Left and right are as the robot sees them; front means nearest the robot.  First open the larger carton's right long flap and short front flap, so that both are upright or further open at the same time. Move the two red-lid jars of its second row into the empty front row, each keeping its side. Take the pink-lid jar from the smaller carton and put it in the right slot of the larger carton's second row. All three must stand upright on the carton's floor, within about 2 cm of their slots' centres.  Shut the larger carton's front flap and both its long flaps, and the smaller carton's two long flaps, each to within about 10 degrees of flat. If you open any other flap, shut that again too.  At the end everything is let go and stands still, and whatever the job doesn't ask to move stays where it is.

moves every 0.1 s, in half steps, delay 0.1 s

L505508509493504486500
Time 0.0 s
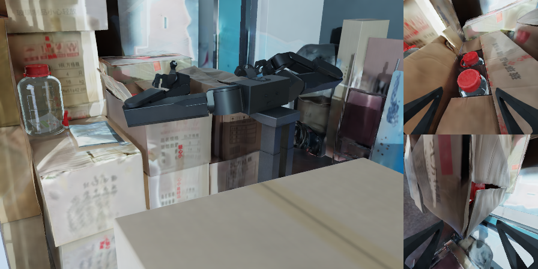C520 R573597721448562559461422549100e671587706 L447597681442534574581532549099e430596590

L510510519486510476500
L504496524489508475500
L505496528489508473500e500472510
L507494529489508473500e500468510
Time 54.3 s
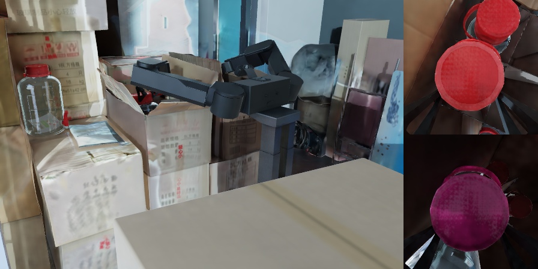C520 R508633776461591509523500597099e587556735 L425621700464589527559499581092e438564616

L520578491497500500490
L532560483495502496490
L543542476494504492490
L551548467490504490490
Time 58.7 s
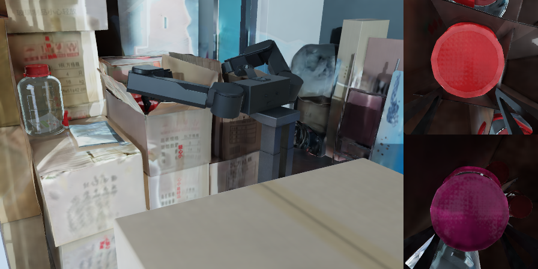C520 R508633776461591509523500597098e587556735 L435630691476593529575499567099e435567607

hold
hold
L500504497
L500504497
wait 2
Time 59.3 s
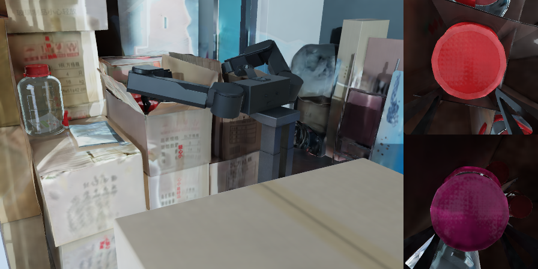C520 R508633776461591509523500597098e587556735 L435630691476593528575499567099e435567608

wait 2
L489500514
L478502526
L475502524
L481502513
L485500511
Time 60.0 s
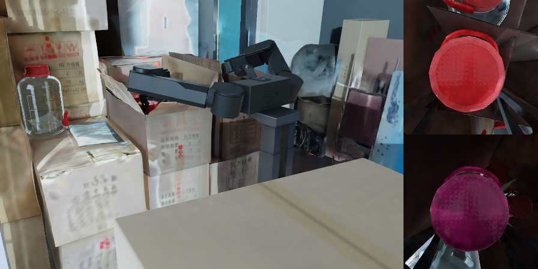C520 R508633776461591509523500597098e587556735 L432631695476593528575499566099e436567610

L488500511
L488500511
L489500514
L489502514
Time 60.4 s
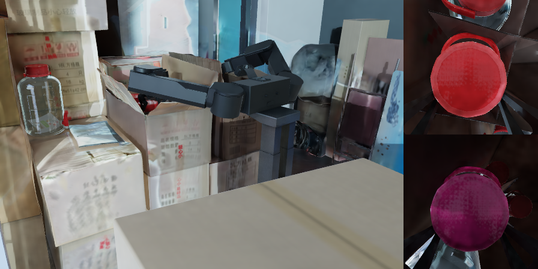C520 R508633776461591509523500597098e587556735 L430631697477593528575499566100e436567612

L487502513
L491504508
L493504505
L496504502
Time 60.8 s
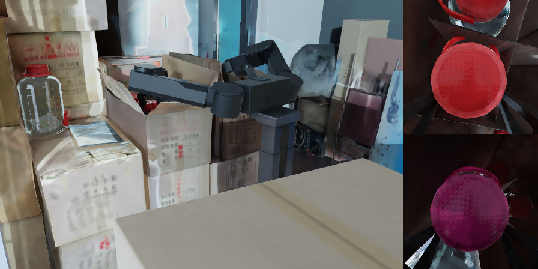C520 R508633776461591509523500597098e587556735 L429630698476593528575499566100e436567613

L496504502
L496506499499498502460
L497506500499498502460
L497504500500498500460
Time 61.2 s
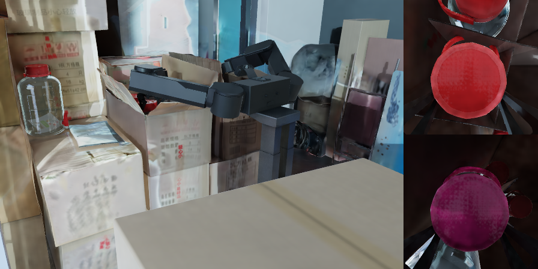C520 R508633776461591509523500597098e587556735 L429630698476593528575499566099e437567613

L496506499500500500460
L496506499500500500460
L496506499
L496506499
L493488499502498501490
L490472500
L489456501503498503490
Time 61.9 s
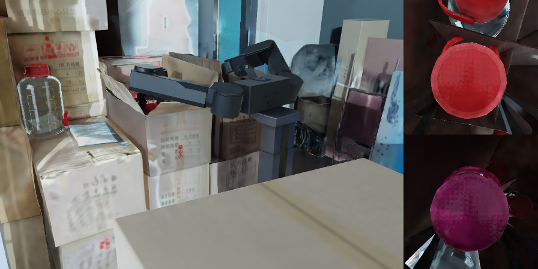C520 R508633776461591509523500597098e587556735 L429630698477593528575499566099e437566613

L485444503505498507490
L482426506508498506490
L480412509512498507490
L483414514515498507490
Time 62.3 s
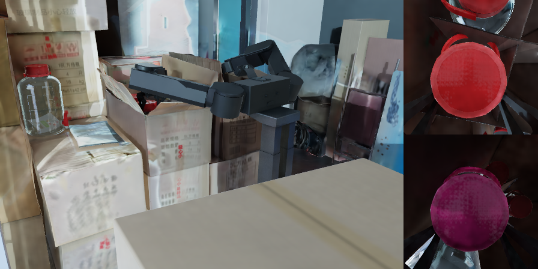C520 R508633776461591509523500597098e587556735 L429630696477595523575502566099e437565613

L486418517516498508490
L486424517516498508490
L486426517515498507490
L486426517515498507490
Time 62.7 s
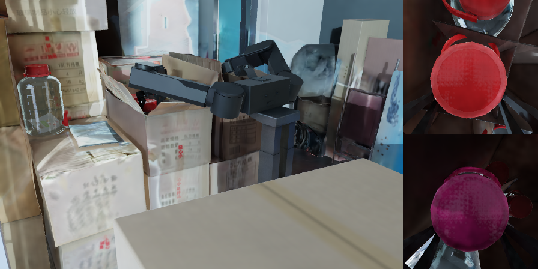C520 R508633776461591509523500597098e587556735 L429628696477595523575502566099e438563613

L486426517516498508490
L487438515515498507490
L495462512509500502490
L501486506
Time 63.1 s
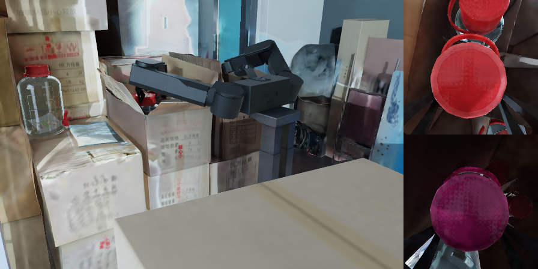C520 R508633776461591509523500597098e587556735 L427619699474592529575500566099e438561612

hold
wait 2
L500488500
L500478500
L500454500
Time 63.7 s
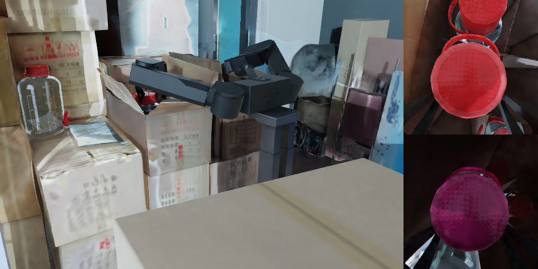C520 R508633776461591509523500597098e587556735 L427619698475593528575500567099e439559611

L497436503
L493424502505502504490
L492424501
L494430498
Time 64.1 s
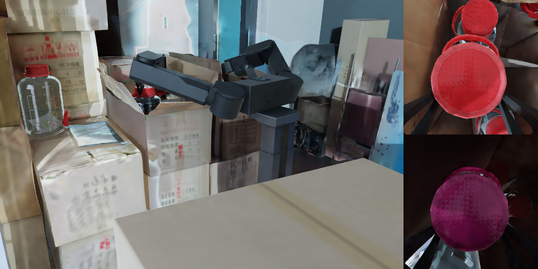C520 R508633776461591509523500597098e587556735 L427606698475592530576499565099e441554609

L493432499
R498488499 L493432502500502503490
R501478498 L495430503
R498454499e521488497 L493430499
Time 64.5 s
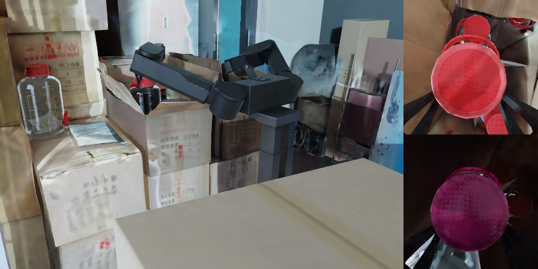C520 R509633776462592509523500597098e588555735 L427593698476592531577498564099e443548608

R496428499502500507490e529478493 L492432501
R492406501503500513490 L492432501497500503490
R496400499505500509490 L492432501
R495402493502500510490 L491430498e538448501
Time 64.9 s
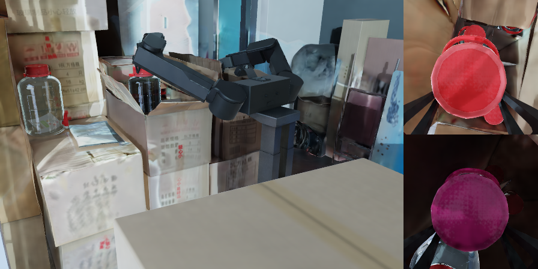C520 R510621777461591510524499597098e591552734 L427580698477592530578499563099e448541607

R495408491501498508490 L490428497502498504490e541446498
R496412489501498508490 L495428478
R498410496502500510490e530484491 L502438463
R498410499503502513490e532488493 L517468444
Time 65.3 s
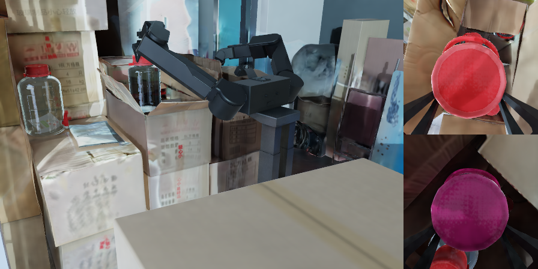C520 R509607774459591509523500597098e595547731 L428565696475591532578500562099e453533603

R497414503504502514490 L525496432
R500432503504502508490 L522514435496502499490e504486439
R500434503504500508490 L525522438494502498490e506488443
R498432499502500510490 L528516435
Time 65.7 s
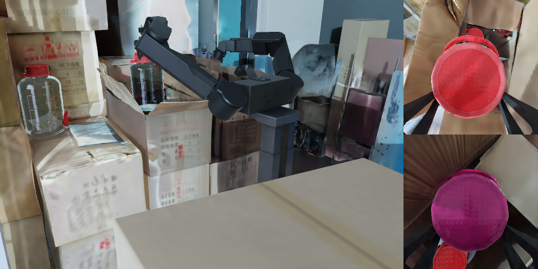C520 R510596775455588512523499597098e599545730 L434564684476592532578498563099e454530592

R497428497501500511490e518496497 L529514433
R497420497501500511490e520498498 L529516431
R497424500503500513490 L532520430
R501442506504502508490 L532522436
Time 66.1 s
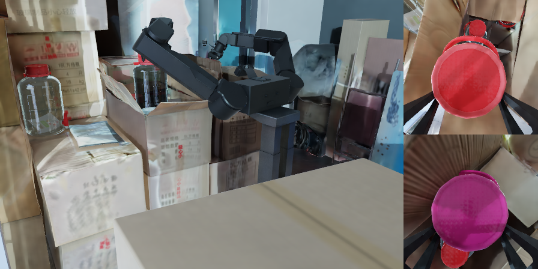C520 R509585775450586511523500597098e601544730 L440565672475591533578499563099e454530581

R503430503504502508490 L530528439
R500408497504500511490 L528536438
R497390495504500517490e510484488 L520560454
R495388493504498517490e507484488 L509580474
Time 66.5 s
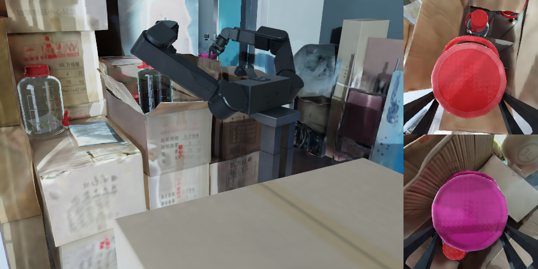C520 R512574776448584513525501597098e602542728 L446569661474591533578499563099e453533572

R494402492504498514490 L502594491493502499490
R495416496504502511490 L502600494493502496490
R494432492502500510490 L504578493492502494490
R491432485502496510490 L505574494494502495490
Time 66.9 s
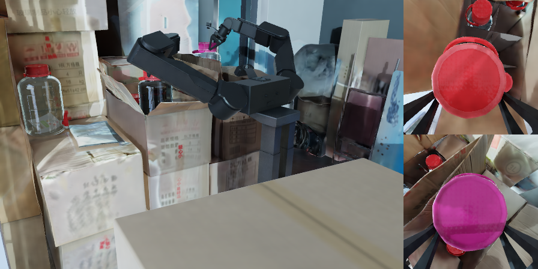C520 R513561777444581515526500597098e602539727 L446584660475591532578500563099e449539571

R493428481502496510490 L501576498e462550515
R494424482504498511490 L504584498e459558518
R499418479505498512490 L509592495497502495490
R502416473504500511490e510484488 L514590493494504498490
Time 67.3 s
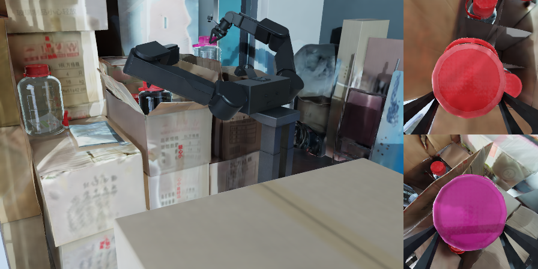C520 R513551776441579516526500597098e602537725 L445596660474591533577499564099e443547573

R503420468502498510490e510486488 L509582495
R504422464505496512490 L508582494498502499490e469558516
R513426462504500511490 L508586494e467566514
R516428459504500511490 L512586495
